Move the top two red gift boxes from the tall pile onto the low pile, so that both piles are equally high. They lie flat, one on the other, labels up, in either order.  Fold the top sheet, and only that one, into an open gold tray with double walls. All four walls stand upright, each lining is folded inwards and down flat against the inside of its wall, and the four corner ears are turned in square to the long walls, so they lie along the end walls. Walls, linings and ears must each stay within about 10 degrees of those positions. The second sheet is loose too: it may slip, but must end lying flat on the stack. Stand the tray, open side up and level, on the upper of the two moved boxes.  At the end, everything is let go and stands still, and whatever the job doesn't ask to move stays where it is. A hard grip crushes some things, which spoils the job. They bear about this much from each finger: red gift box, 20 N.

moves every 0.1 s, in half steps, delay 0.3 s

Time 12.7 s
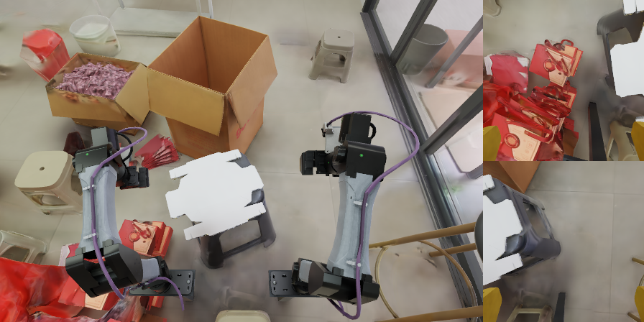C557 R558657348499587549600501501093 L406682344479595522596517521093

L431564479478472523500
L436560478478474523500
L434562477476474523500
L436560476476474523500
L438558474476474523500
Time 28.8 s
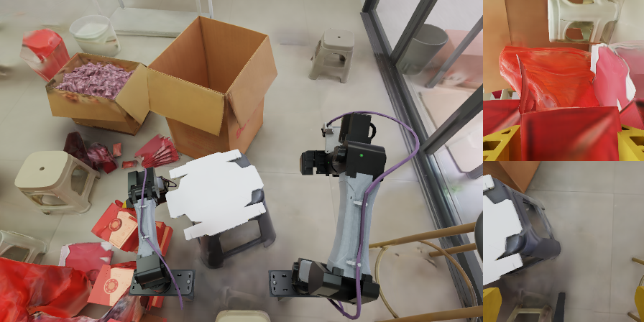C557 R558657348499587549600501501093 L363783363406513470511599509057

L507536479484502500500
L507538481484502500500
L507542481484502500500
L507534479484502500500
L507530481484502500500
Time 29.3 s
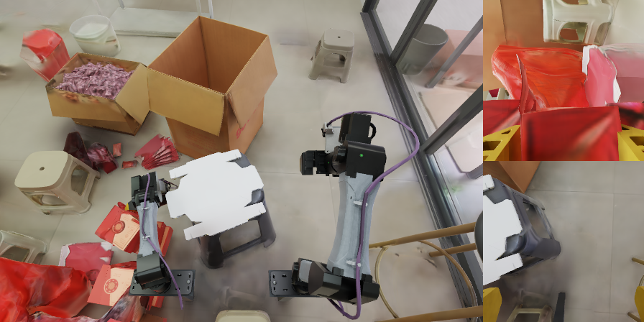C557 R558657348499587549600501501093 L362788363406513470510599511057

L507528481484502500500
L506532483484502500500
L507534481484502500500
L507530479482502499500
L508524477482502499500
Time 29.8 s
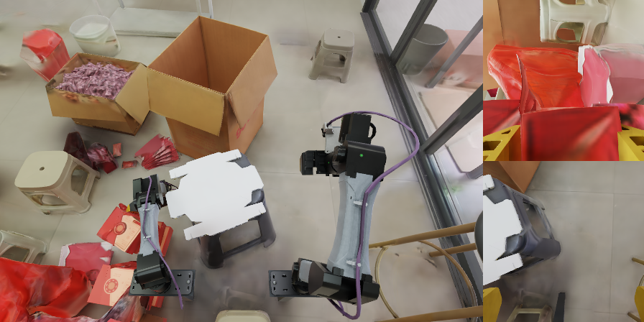C557 R558657348499587549600501501093 L362792364406513470510599512057

L507520479484502500500
L507518479484502500500
L507518479484502500500
L507518479484502500500
L505516481484500500500
L504512484488500497500
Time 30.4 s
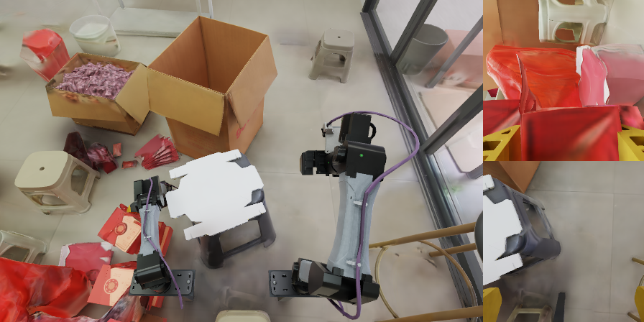C557 R558657348499587549600501501093 L362794363405512470510599511057

L502508490495500497500
L503502495
hold
L499500506
L498498508
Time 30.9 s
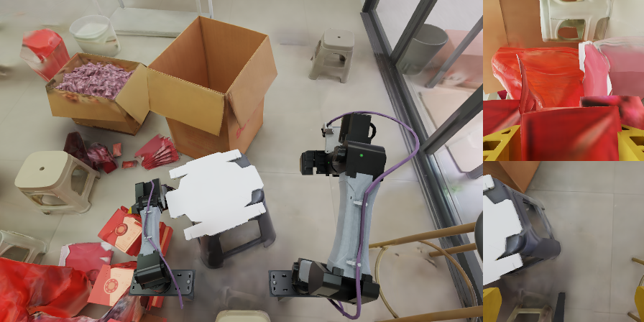C557 R558657348499587549600501501093 L363796361405509470509600503057

L498498508
L498498508
L498496508
L498496508
L498496508
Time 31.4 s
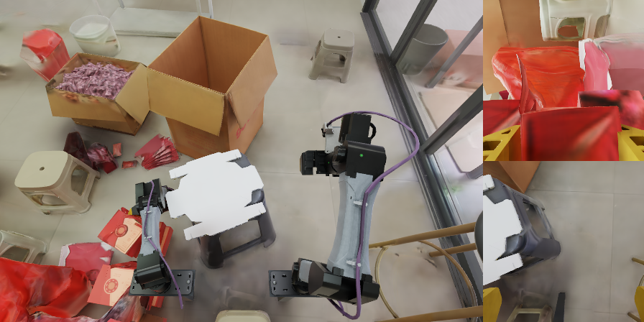C557 R558657348499587549600501501093 L363796360405509470509600502057

L498498508
L498498508
L499498506
L499498506
L499498506
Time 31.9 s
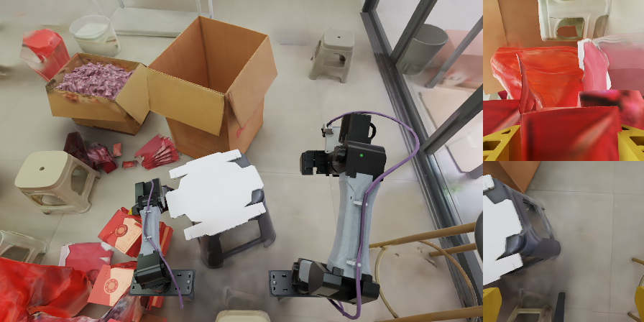C557 R558657348499587549600501501093 L363796360405510470510600502057

L499498506
L499498504
L499498504
L499498504501500502514
L499498504501500502506
L499498506501500502514
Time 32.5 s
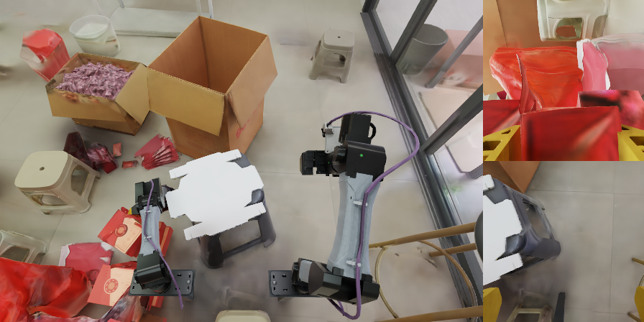C557 R558657348499587549600501501093 L363796360405511470510599502057

L500498500500500502509
L500500498496500499517
L500502500497500497510
L494504517498502493508
L490502532501504490500
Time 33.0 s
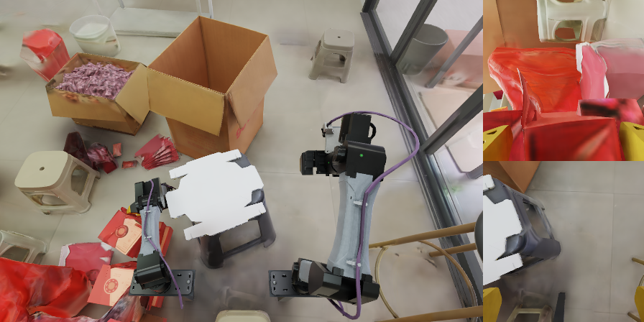C557 R558657348499587549600501501093 L363796362405512470511599505080

L485502552503504488505
L482498564505506487500
L481488567508504485500
L482482562506502483500
L482454545510498478500
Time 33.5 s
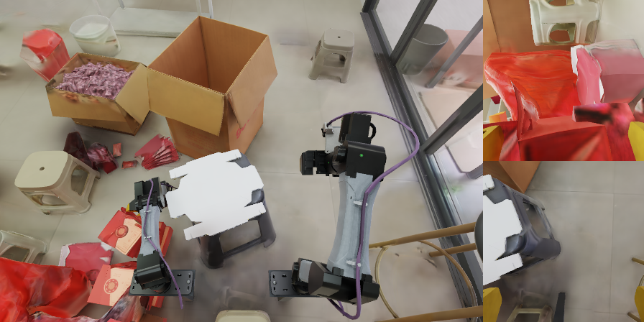C557 R558657348499587549600501501093 L362796366406516471516599504089

L485426527509492473500
L485418509507490471500
L485414500509486471500
L489422487508486469500
L494428476504484466500
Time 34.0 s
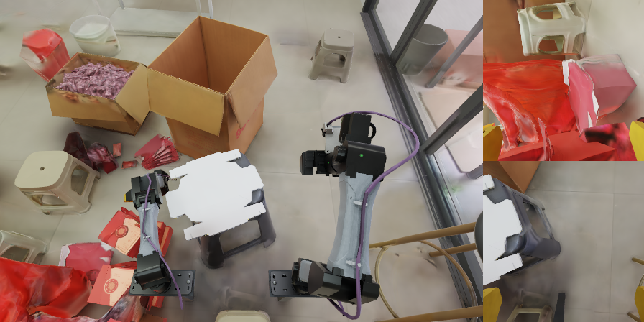C557 R558657348499587549600501501093 L359787377409531472529595511090

L498456475501488473500
L500452475502490474500
L505446470502492474500
L508432467502492469500
L502444482505494479500
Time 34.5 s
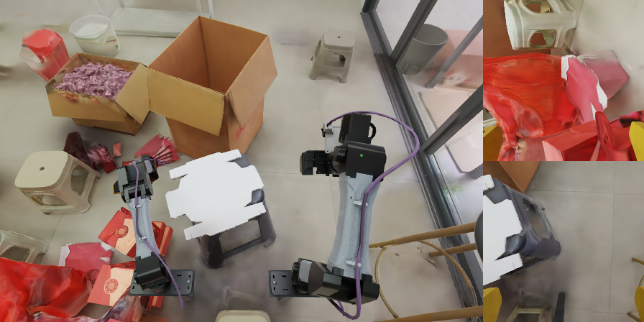C557 R558657348499587549600501501093 L357771378418547469543588521090

L507440481505498481500
L518444469503502478500
L527440459500506475500
L515450475502504482500
L510444484506506483500
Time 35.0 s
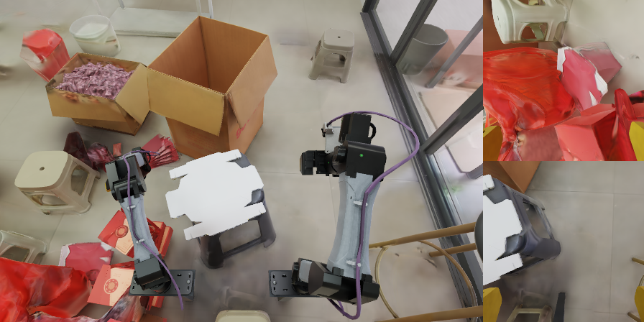C557 R558657348499587549600501501093 L359758374425558469552581525090

L514444479505508481500
L523438467502510476500
L514450479504508483500
R498510501503492497500 L515444481504508483500
R493520502506482493500 L519446472501510480500
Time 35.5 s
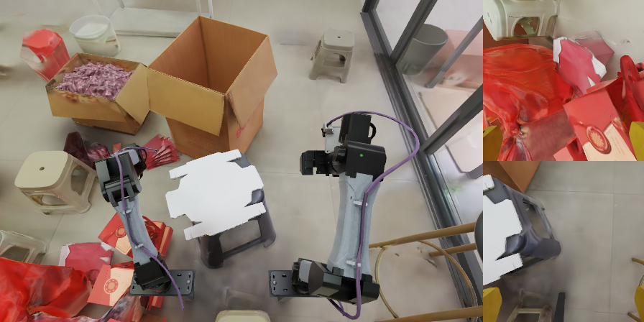C557 R558657348499587549600501501093 L363746369431567472562574525090

R491528504509474490500 L526440461500510475500
R493514504511476490500 L518452468499508481500
R489508510515474489500 L518448471501508482500
R486508513517470490500 L523450467499510479500
R485518511517466490500 L529444458498512475500
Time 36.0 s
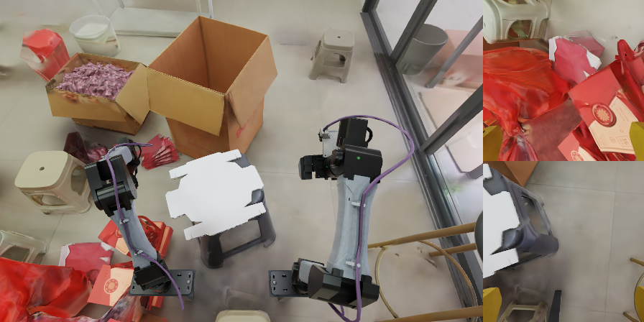C557 R558663347499588547600497507093 L367729365438576480571565527090

R487510511515472491500 L523454467497510479500
R484512513517468492500 L529454468497512479500
R484514515519464490500 L538458462496516476500
R483518512517464490500 L541460461496518474500
R480518514517460488500 L556472456496526476500
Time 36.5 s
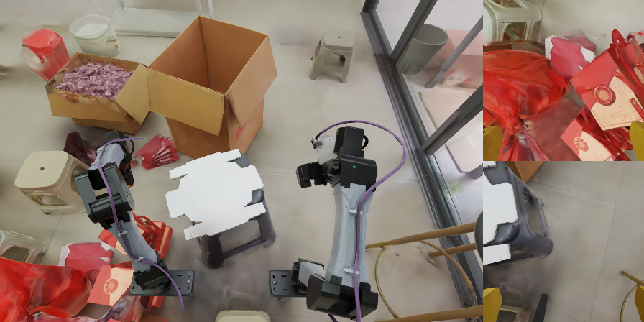C557 R557666347497586551598491520093 L370718362443581485577558527090

R482518516520458486500 L571494456491532477500
R482518514519462488500 L570514458489532479500
R482518514519462488495 L577522466488536481500
R483516516522460487495 L582522471490540481500
R484516515521462489500 L577520474492538482500
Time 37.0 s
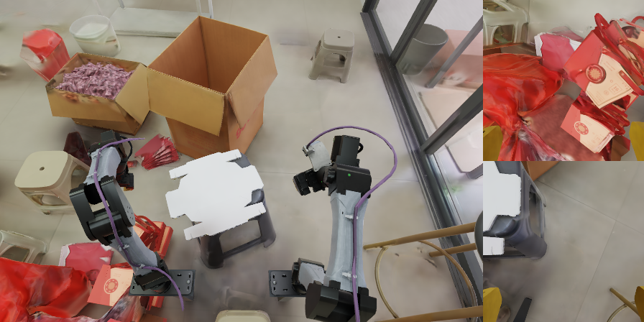C557 R554673348492584554591484538093 L379709354451587491585549518090

R484518515519462488500 L576516476494540482495
R484516515521460489500 L579518474494540482495
R484514515519462488500 L575520473494538484500
R483516512519460488500 L579520474494538482500
R481518512522458487500 L580520471494538482500
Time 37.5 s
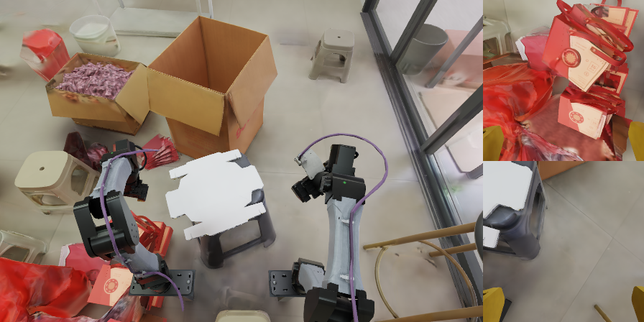C557 R552679349487581557580475555089 L394711346458591495591542496088

R481518510519462488500 L576522470492536482500
R483518510519460488500 L579522466492538482494
R483516512521460489500 L581522465490538481494
R483518510521462491500 L579522464490536483500
R481520510519460490495 L582522461488538481500
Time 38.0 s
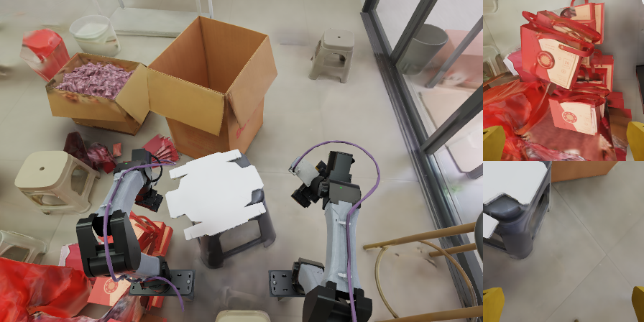C557 R550685349481579558565466568089 L408712341465594502590534475085

R479518511521458489495 L583522459488538481500
R481516510519462490500 L577522457488536483500
R481522510519460490500 L581522457488536483494
R481524510519460490500 L584522455486536482494
R482526508517462490500 L577522456486534482500
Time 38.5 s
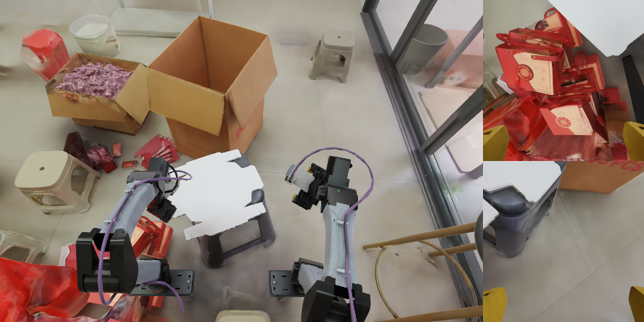C557 R548692350474577559544456578085 L425714334474596506583526451081

R480530507515460489500 L578522454486534482500
R479530509515460489500 L580522452486534482500
R480528507515462491500 L578520454486532482500
R480530507515462491500 L571524456486528482495
R480528505514462493500 L562526460487526484495
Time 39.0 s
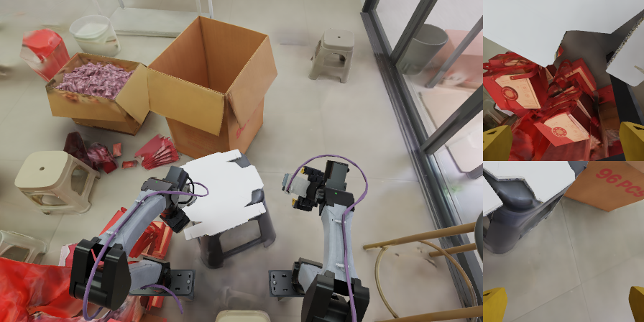C557 R546697351469575558524447581085 L440716327483598508570517431075

R480526505512464493500 L557526463487524484500
R483522504511470497500 L549522471489520485500
R483518502511472497495 L535528482491516485493
R484518500509476498495 L525534490493516486493
R484518500506478500500 L520536495495516486500
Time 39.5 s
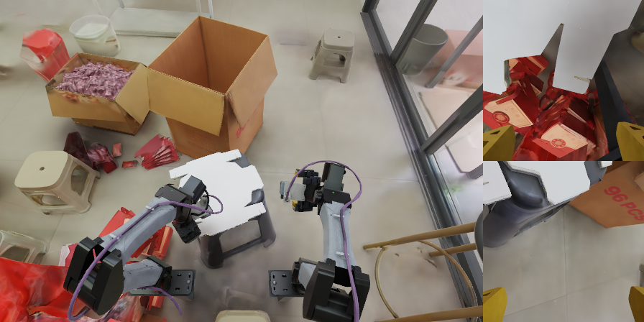C557 R545702352464575556506442581085 L450718321490599505558510419071

R484516498506480501500 L521534499495518486500
R484516498506480501500 L522532501497518487500
R484516496504482501500 L520532501497520489500
R484516496503482503500 L518534501495520488500
R484514496503484503500 L518530501494518490500
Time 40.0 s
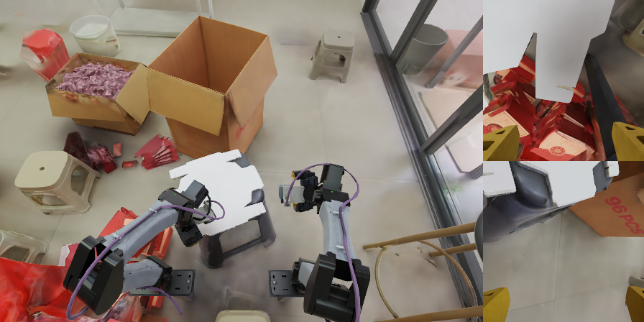C557 R544705353461574555494438579080 L453722319494600502552505415064

R485512494503488505500 L516526500494512490500
R487508495500492506500 L513522499496508493500
R487506495500492506500 L511520499496506493500
R487506495500494506500 L511518499495506495500
R487506495500494508500 L511516499495506495500
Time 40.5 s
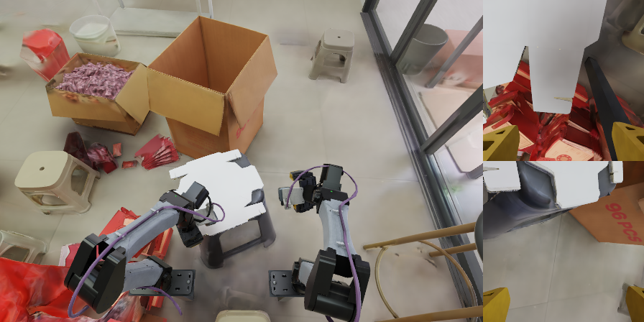C557 R543706353460574554488437577080 L454724319497600503546504411064

R489506495499496506500 L509514498495504495500
R493504496499496506500 L505510497
R497500497 L502504499
hold
hold
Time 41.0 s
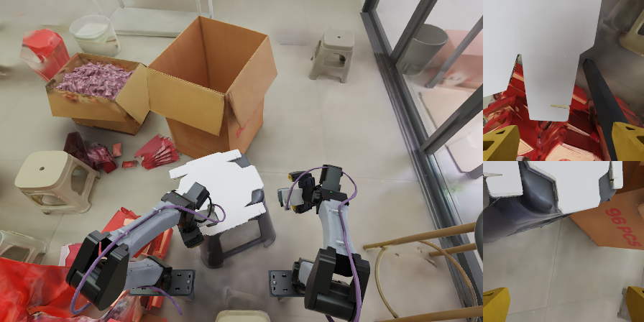C557 R542707352457573553487437576080 L455726319499600501544501410064

hold
hold
L494516499
L493528496
L493530496
L496528501
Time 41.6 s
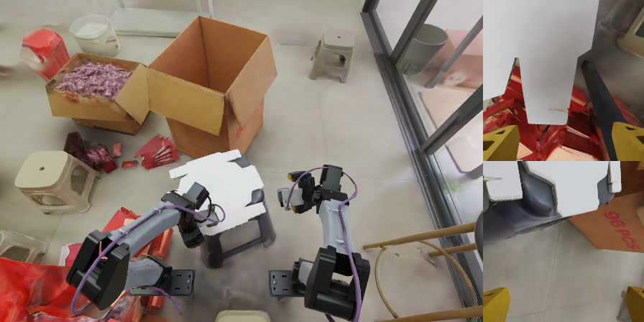C557 R542707352455572553487436576080 L455727319501600501544500410064

L499522506504502499500
L499522506
L499518504
L499516504
L499514504
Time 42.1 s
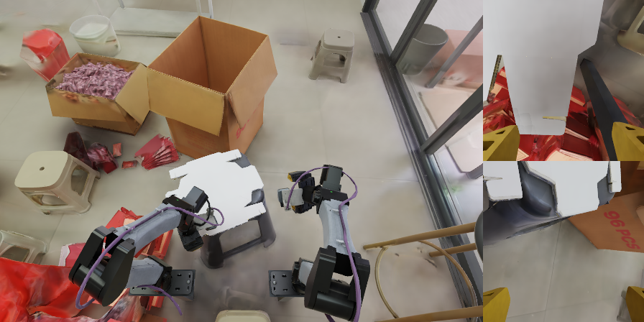C557 R542707352455572553487436576080 L454733317500600499544499410064

L499512504
L499510504
L499510504
L499508504
L499506504
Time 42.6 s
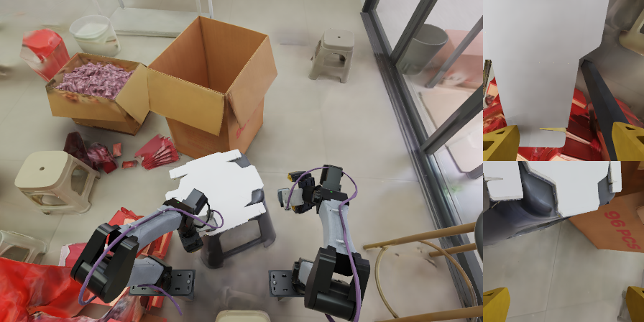C557 R542707352455572553487436576080 L453736317500600500543500410064

L498506501
L498506501
L498506501
L498506501
L498506501
L498506501
L498492501
L498478501
L499476504502502500529
L501474504502502500529
L503478505502500500516
L502482507
L502488507
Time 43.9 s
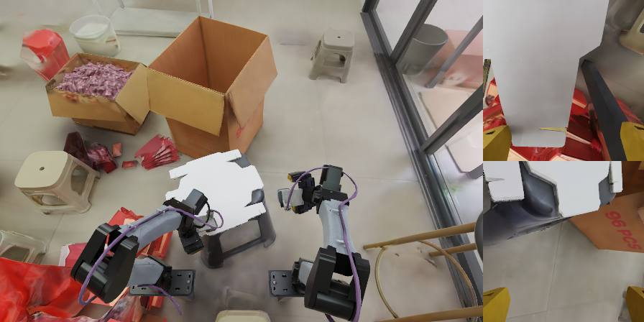C557 R542707352455572553487437576080 L453736317500600499543499410084

L502494507
L502496507
L502500507
L502504507
L502506507
L501506504
L500504502
hold
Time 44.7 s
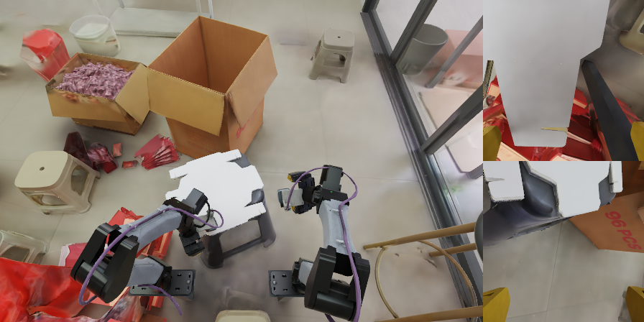C557 R542707352455572553487437576080 L454736318500600500543500410092

hold
hold
L498500500500500500486
L500500500500500500486
L500500500500500500481
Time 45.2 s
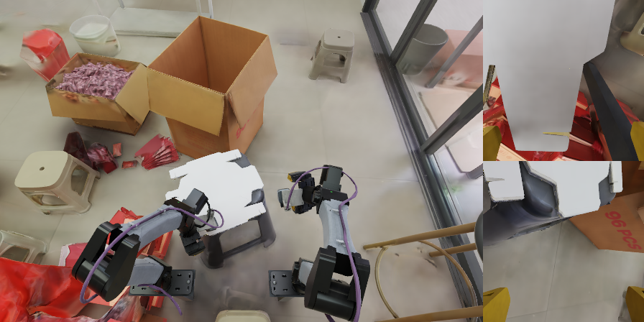C557 R542707352455572553487437576080 L454736318500600500543500410092

L500500500500500500489
L500500500500500500494
hold
hold
hold
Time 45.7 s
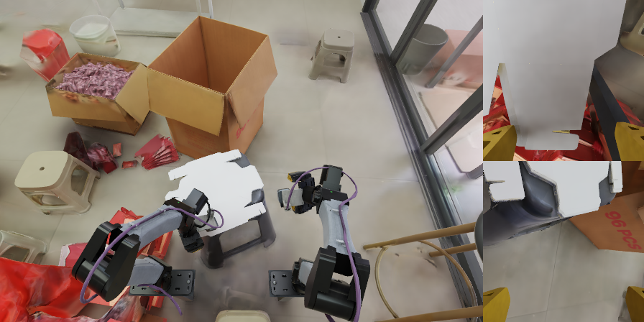C557 R542707352455572553487437576080 L454736318500600500543500410069

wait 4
L506500491500496500500
L512500485500494500500
L519500474500490500500
L525500465500488500500
L529498458500484500500
L530498456498482500500
L530498456498480500500
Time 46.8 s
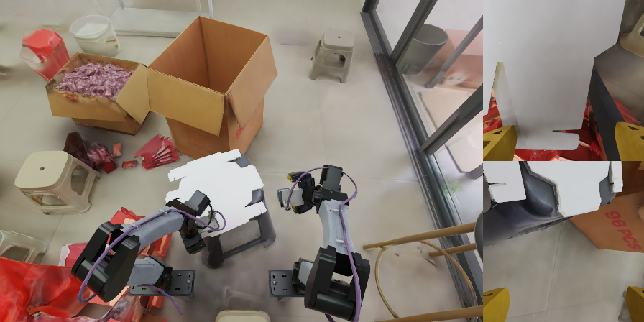C557 R542707352455572553487437576080 L455736316500600501544501410069

L527498457498478500500
L524498461496480499500
L521498464496480499500
L513498474496484499506
L507498479497488497506
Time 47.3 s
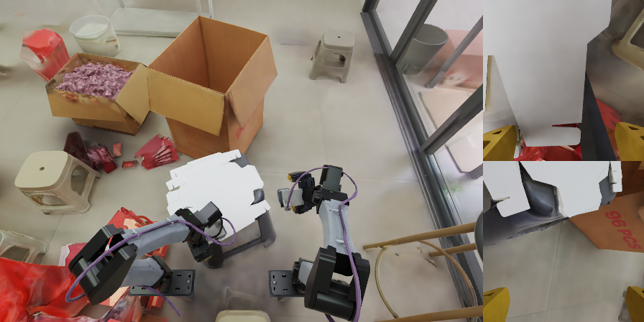C557 R542707352455572553487437576080 L462737310499600502549502413069

L501496488496492499500
L500496492498494500500
L501494494
L501494494
L501494494499498498519
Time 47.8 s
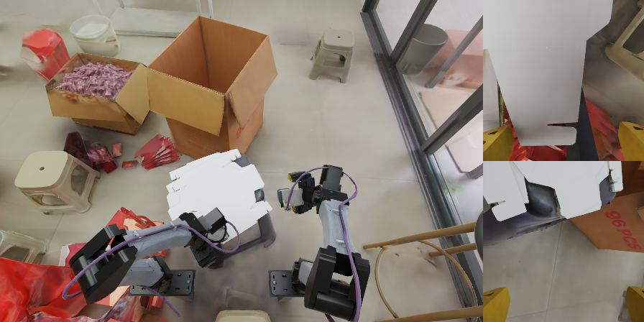C557 R542707352455572553487437576080 L464737307500600501554501416074

L499494496498500500519
L499496498498500500510
hold
hold
hold
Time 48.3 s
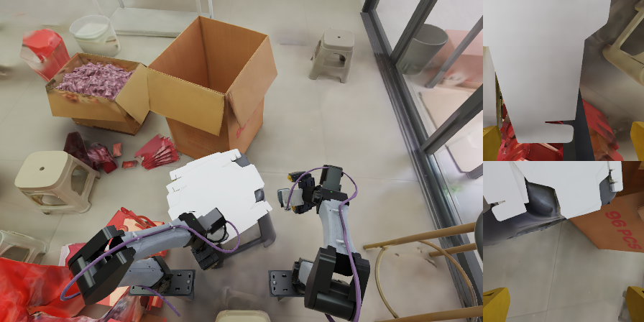C557 R542707352455572553487437576080 L464737306500600501556500417092

L501472502
L501444504
L492422516507494498500
L481414528509486496500
L467430525506484500500
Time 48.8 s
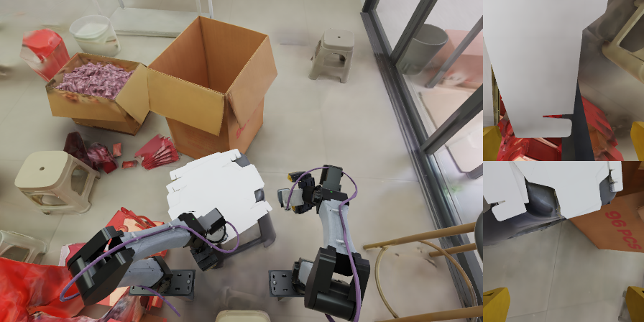C557 R542707352455572553487437576080 L463734305500600500556500417092

L458434529506482501500
L454436534508482500500
L452428544511480499500
L465446532510488501500
L465446532510488501500
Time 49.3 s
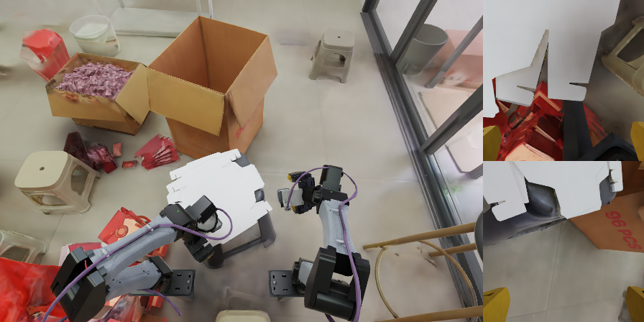C557 R542707352455572553487437576080 L460721310505600505565501424092

L462444536510486501500
L455430548515480498500
L469442540513488497500
R481510487503492503500 L468444535513488497500
R459518473506484508500 L466442537511486497500
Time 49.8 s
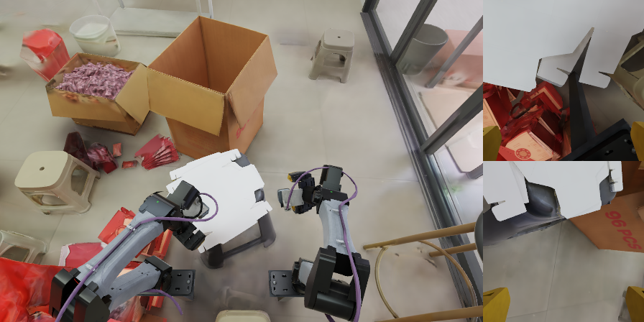C557 R542707352455572553487437576080 L453709317506599511576503436092

R442526461510476511500 L459428547516480496500
R446518470509478513500 L474442539514488495500
R441512473513476514500 L474446537512488495500
R437510474516474517500 L470446538510486494500
R427516463516468518500 L463432550512480493500
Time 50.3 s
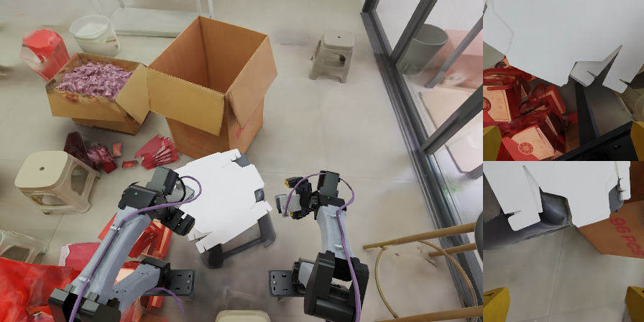C557 R538711347452572550485437576080 L445697324506598521585505448092

R443508473515474516500 L475448543512488495500
R442508475516474517500 L475450543512488495500
R437508472518474517500 L470446544510486494500
R425516461518468519500 L462430554514480493500
R443506473514476518500 L472446547514486495500
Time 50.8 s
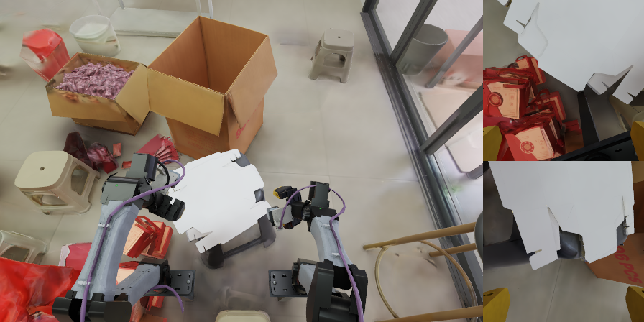C557 R529715341441566546479432570080 L438686330507596528592505461092

R444504476514476518500 L473448543512486495500
R438504474514476520500 L468446544510484494500
R428514459513472522500 L459432558514478493500
R444508469510480519500 L469448548514484495500
R449504475512480519500 L470450544512482495500
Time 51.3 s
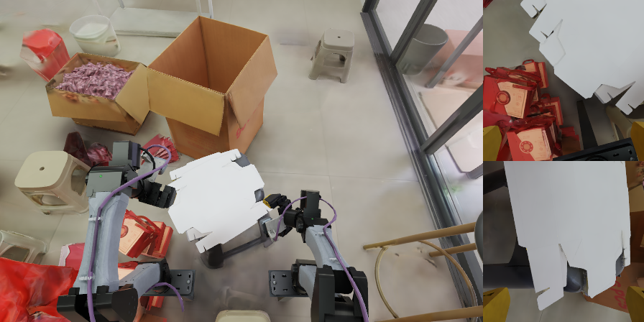C557 R518720334430559540473426561080 L432675336506594534597503474092

R448500479514480520500 L468450544510480492500
R445508472509476521500 L463444550512478493500
R449508473507478520500 L465450547512480493500
R464496487508486517500 L479468534510486494500
R466494487510486517500 L488484524507492496500
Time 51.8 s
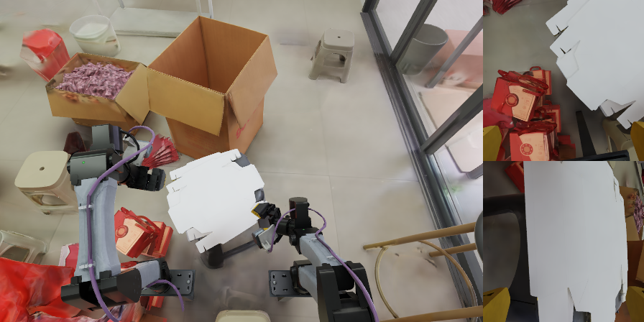C557 R509725327421553532469421554080 L425664344504591541599502487092

R468494486510486517500 L493494519505496497500
R468502480506484516500 L491494518
R472500481506484516500 L491494520
R472494487509486515500 L491494520506496500500
R475494485507486514500 L493494521
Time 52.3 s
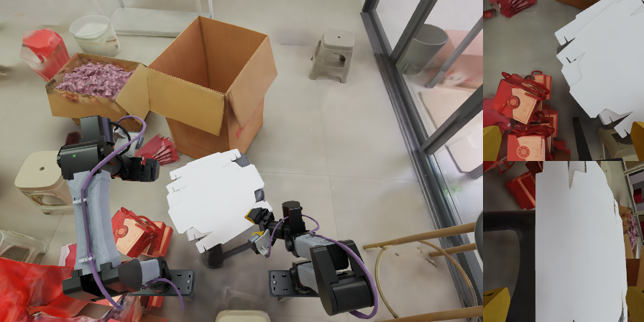C557 R504728324416548527469419549080 L423661345504590543600500491092

R474494481507486514500 L493492519
R476494482505488514500 L494492517506500501500
R480494482503490513500 L497492514506500501500
R485488486503492511500 L498496508
R488486489501492511500 L499498504
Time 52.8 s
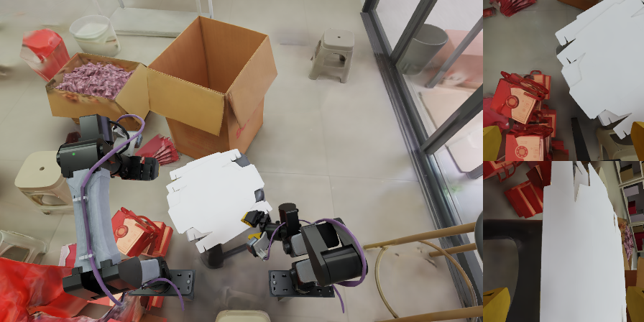C557 R501729324414544524469416545080 L423661346504590543600499493092

R489488485500494508500
R492492483498494508500
R492492483498494508500
R493496486497494505500
R494498490497496503500
